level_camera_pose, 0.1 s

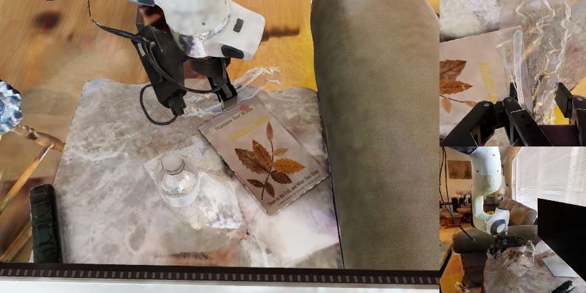R 4 503 378, 16 98 9, -43 -1 90, 47. Camera 575, 0 89 46, 100 0 0
R501626345516598509457499590047

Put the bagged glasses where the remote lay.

R496624348517598503481500598006
